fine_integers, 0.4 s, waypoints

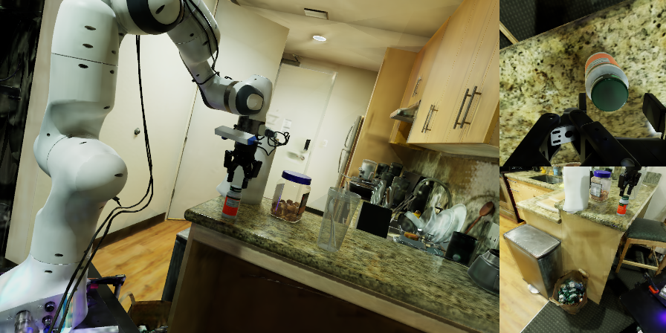R 520 85 116, 5 1 -100, -15 99 0, 61. Camera -211 -669 341, 71 69 -15, 70 -66 26
52031,8500,11649,-2354,30793,84,6096

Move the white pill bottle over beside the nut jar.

51587,7992,10540,-2511,30780,75,6201
